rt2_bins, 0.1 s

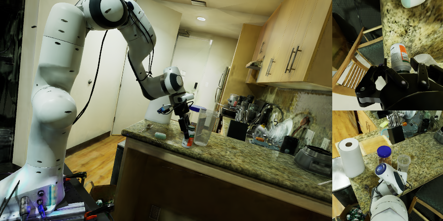R 587 -125 58, 24 -44 -87, 87 49 0, 68. Camera -206 -666 345, 72 66 -19, 69 -69 22

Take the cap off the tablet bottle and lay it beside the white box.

0 128 128 132 139 135 129 60
